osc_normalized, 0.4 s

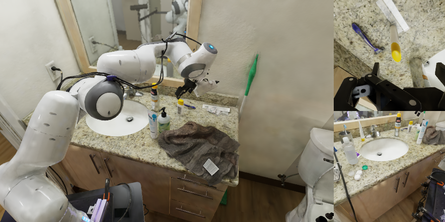R 490 -589 175, 33 18 -93, -46 89 0, 88. Camera -297 -337 790, 73 -14 -67, -19 -98 0

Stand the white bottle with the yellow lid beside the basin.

[0.079, 0.048, -0.274, 0.008, 0.002, 0.181, -1.00]
